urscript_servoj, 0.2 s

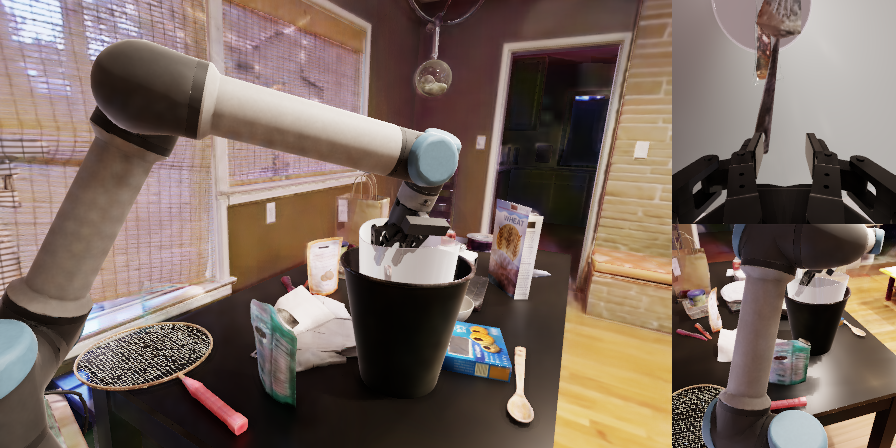R joints -208 -62 74 -94 -65 86, 686 -102 258, 9 43 -90, -90 42 11, 36. Camera 8 -598 523, 70 68 -22, 71 -71 3
servoj([-3.6371, -1.0806, 1.2897, -1.6401, -1.1408, 1.5047])
rq_move(146)

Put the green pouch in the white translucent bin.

servoj([-3.6387, -1.1553, 1.1597, -1.5085, -1.2131, 1.5071])
